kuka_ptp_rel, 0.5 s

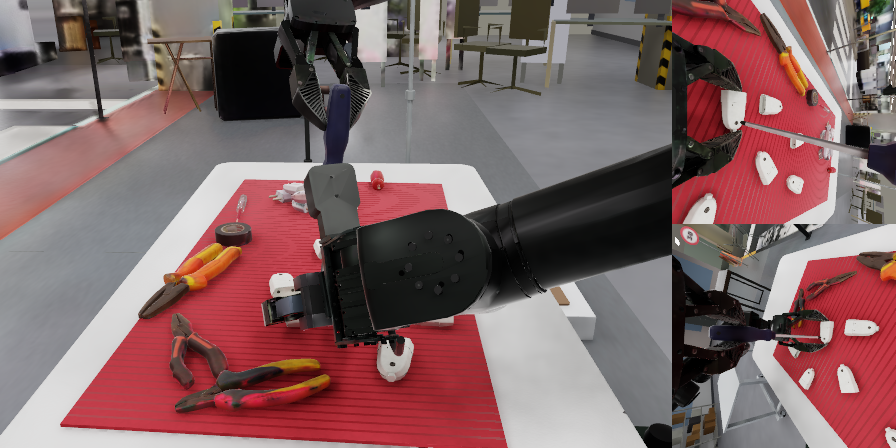R joints -85 -17 87 -60 141 -8 -67, 524 97 252, -20 69 -70, -93 -36 -10, 26. L joints -45 33 -62 -51 32 -5 -45, 560 105 15, 30 -78 -54, -93 -35 -1, 61. Camera 483 787 395, 6 -93 -36, -100 -6 0

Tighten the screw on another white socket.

R: PTP_REL {A1 0.61, A2 -0.53, A3 0.26, A4 -0.55, A5 0.19, A6 0.44, A7 0.50}
R: GRIP(0.0)
L: PTP_REL {A1 -0.01, A2 -0.06, A3 0.02, A4 -0.01, A5 0.06, A6 -0.10, A7 -0.10}
L: GRIP(49.5)
